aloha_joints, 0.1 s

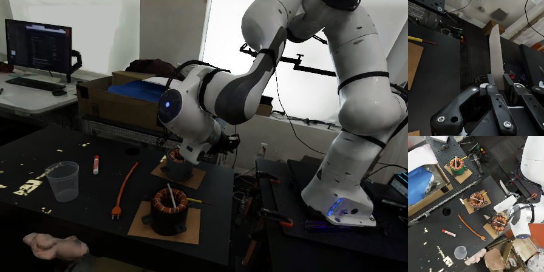R joints -46 38 65 -128 -52 79 -46, 354 -29 239, -46 -67 -58, -82 8 56, 19. Camera 406 577 572, 6 -90 -44, -98 -14 16
[-0.799, 0.660, 1.142, -2.227, -0.900, 1.380, -0.806, 0.22]

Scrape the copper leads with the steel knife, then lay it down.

[-0.908, 0.604, 1.170, -2.284, -0.957, 1.427, -0.891, 0.00]
